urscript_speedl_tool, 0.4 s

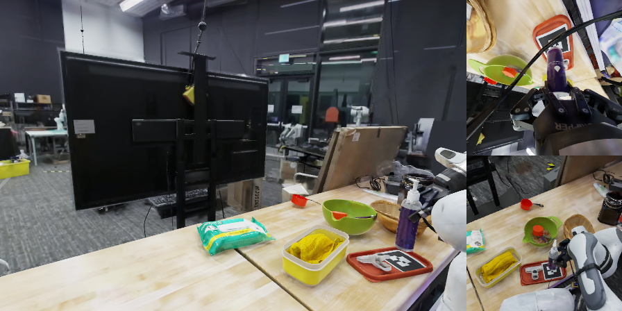R 524 273 641, -67 73 13, -17 2 -99, 47. Camera 429, 1 18 98, 100 -3 0

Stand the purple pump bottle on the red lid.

speedl(in_tool([0.000, 0.000, 0.000, 0.00, 0.00, 0.01]), a=5)
rq_move(236)
